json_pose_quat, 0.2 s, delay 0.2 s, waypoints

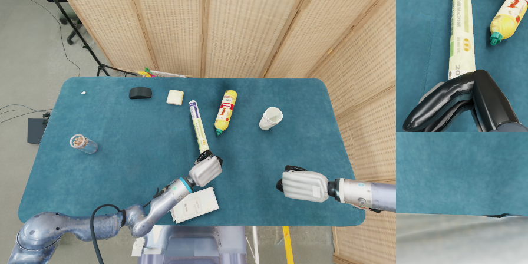R 339 -324 181, 13 -33 -93, -13 93 -35, 46, tips -24 95 113, -40 133 131, -35 80 77, -48 80 63, -63 76 56. L 414 -45 112, 52 2 -85, 26 -96 14, 35, tips 13 97 109, 33 128 132, 34 76 83, 44 79 65, 61 78 58. Camera 265 -16 754, 37 1 -93, 4 -100 0
{"right": {"position": [0.339, -0.324, 0.181], "rotation": [0.055, -0.075, 0.980, -0.174], "gripper": 0.046, "thumb": [-0.024, 0.095, 0.113], "index": [-0.040, 0.133, 0.131], "middle": [-0.035, 0.080, 0.077], "ring": [-0.048, 0.080, 0.063], "little": [-0.063, 0.076, 0.056]}, "left": {"position": [0.414, -0.045, 0.112], "rotation": [0.030, 0.951, 0.146, 0.271], "gripper": 0.035, "thumb": [0.013, 0.097, 0.109], "index": [0.033, 0.128, 0.132], "middle": [0.034, 0.076, 0.083], "ring": [0.044, 0.079, 0.065], "little": [0.061, 0.078, 0.058]}}

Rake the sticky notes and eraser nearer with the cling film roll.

{"right": {"position": [0.338, -0.324, 0.181], "rotation": [0.053, -0.073, 0.981, -0.172], "gripper": 0.052, "thumb": [-0.023, 0.096, 0.112], "index": [-0.040, 0.132, 0.131]}, "left": {"position": [0.456, -0.032, 0.170], "rotation": [0.129, 0.942, 0.234, 0.205], "gripper": 0.000, "index": [0.033, 0.127, 0.132]}}
